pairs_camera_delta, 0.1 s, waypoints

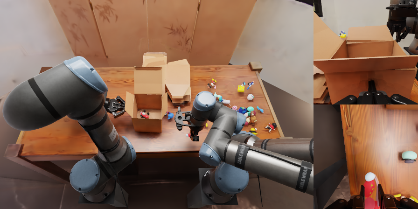R 177 150 962, 1 53 85, 5 -85 53, 24. L -135 23 1006, 96 16 22, -1 83 -56, 0. Camera 983, 0 -53 -85

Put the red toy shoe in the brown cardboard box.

R: position x=+0 y=-3 z=-4 rotation rx=+0.1 ry=+0.0 rz=+0.4 grip=-24 | L: position x=+0 y=+0 z=+0 rotation rx=+0.0 ry=-0.1 rz=+0.1 grip=+1
